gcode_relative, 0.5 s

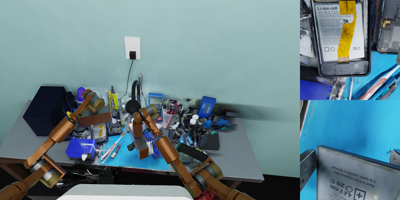R 462 23 54, -1 0 -100, 92 39 -1, 62. L 585 244 90, 9 2 -100, 26 -97 0, 84. Camera -15 -23 960, 68 -1 -73, 1 -100 2

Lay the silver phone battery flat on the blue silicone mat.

T1 G91 G1 X-6.1 Y31.1 Z-3.2 A2.0 B0.1 C-15.5 S40.0
